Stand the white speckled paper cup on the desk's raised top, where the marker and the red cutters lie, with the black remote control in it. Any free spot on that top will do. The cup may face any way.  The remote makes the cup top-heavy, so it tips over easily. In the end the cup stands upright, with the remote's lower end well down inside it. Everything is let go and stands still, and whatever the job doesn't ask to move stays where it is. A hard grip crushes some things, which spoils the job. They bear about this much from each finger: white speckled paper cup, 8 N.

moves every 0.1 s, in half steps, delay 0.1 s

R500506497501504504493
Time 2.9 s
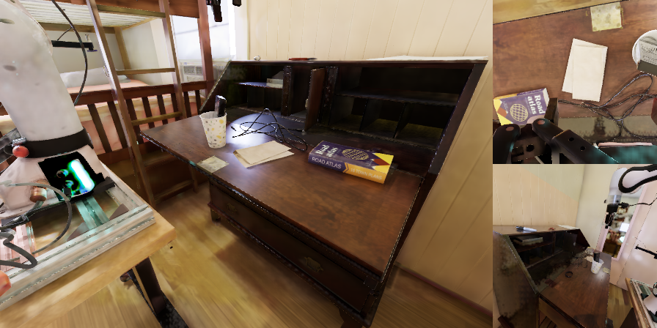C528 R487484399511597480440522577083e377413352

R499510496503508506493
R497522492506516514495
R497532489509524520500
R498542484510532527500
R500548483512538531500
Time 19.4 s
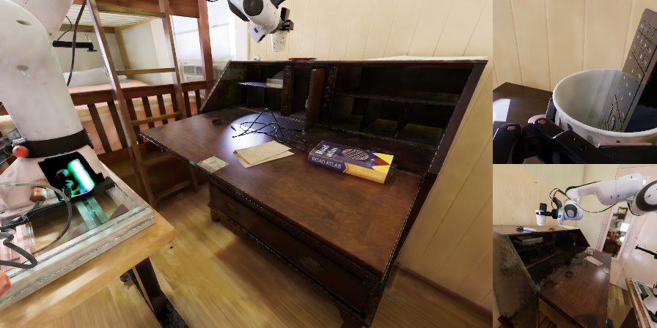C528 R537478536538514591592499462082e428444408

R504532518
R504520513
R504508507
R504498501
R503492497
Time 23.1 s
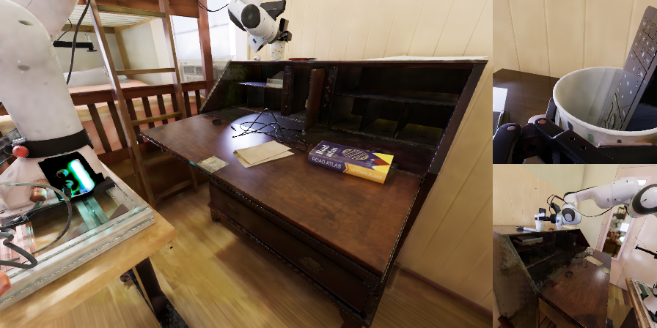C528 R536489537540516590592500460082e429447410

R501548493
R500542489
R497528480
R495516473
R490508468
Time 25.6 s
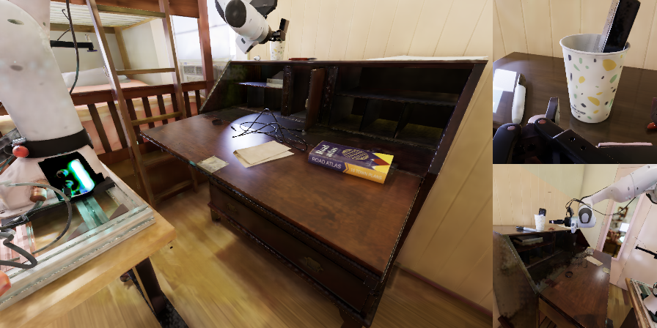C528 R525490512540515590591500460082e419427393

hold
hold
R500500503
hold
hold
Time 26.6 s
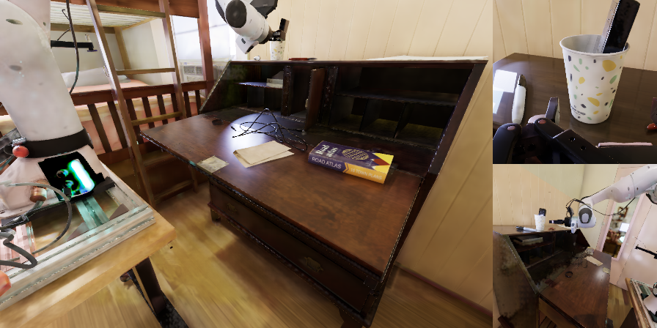C528 R525489511540515591592500460082e419427392

hold
hold
hold
hold
hold
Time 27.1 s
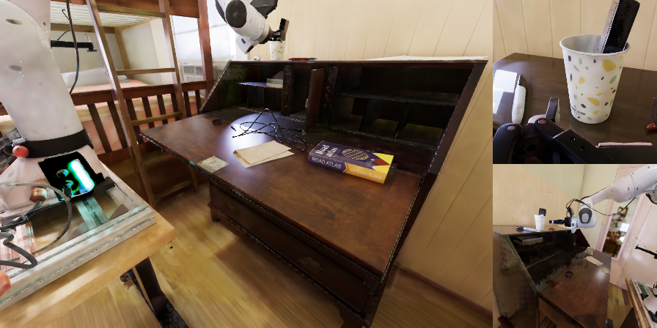C528 R526489511540515591592500460082e419427392

hold
hold
hold
hold
hold
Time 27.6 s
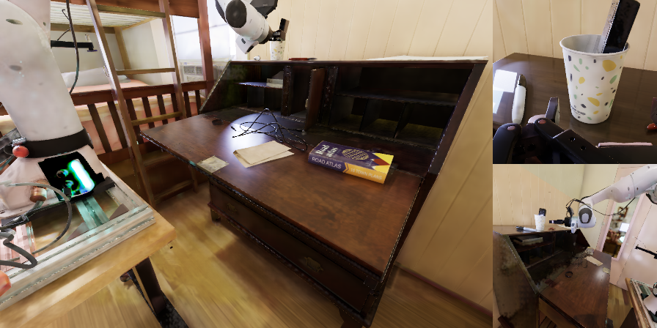C528 R525489511540515591592500460082e419427392

done
